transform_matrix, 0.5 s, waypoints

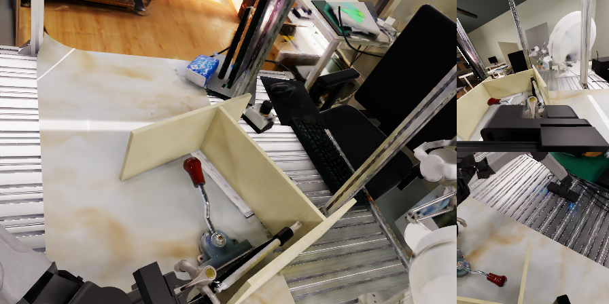R 549 -292 163, 96 29 -5, 27 -93 -25, 5. Camera 325 -509 765, 45 57 -68, 89 -30 34
matrix: 0.119 0.267 0.956 0.549 -0.223 -0.932 0.287 -0.292 0.968 -0.247 -0.051 0.163; gripper: 0.005

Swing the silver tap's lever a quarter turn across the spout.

matrix: 0.126 0.296 0.947 0.552 -0.215 -0.923 0.318 -0.297 0.968 -0.244 -0.052 0.163; gripper: 0.000
